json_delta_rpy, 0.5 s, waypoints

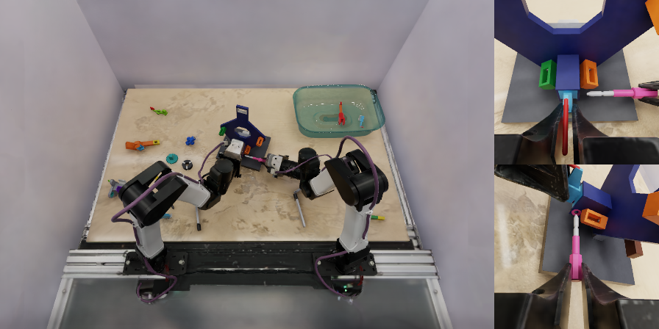R 361 -51 50, 42 89 -21, 82 -26 51, 12. L 368 48 62, 91 -30 -28, -31 -95 -1, 8. Camera -155 12 954, 48 0 -87, 0 -100 0

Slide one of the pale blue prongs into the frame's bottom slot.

{"right": {"position": {"x": 2.9, "y": 0.9, "z": -3.6}, "rotation": {"roll": -0.1, "pitch": 1.1, "yaw": -0.6}, "grip": 0.00}, "left": {"position": {"x": 1.0, "y": -1.2, "z": 1.9}, "rotation": {"roll": -0.6, "pitch": -0.3, "yaw": 0.1}, "grip": 0.00}}
